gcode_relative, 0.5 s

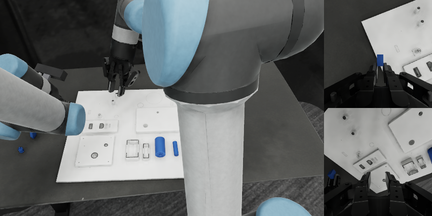R 497 54 151, -32 28 -91, -65 -76 0, 29. L 515 235 68, 37 -20 -91, -48 -88 0, 11. Camera -130 2 726, 67 -10 -74, -15 -99 0

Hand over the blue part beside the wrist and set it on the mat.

T1 G91 G1 X-0.3 Y0.3 Z-0.2 A0.0 B0.0 C0.0 S28.9
T2 G91 G1 X2.4 Y44.5 Z-13.2 A-0.2 B0.0 C2.8 S0.0
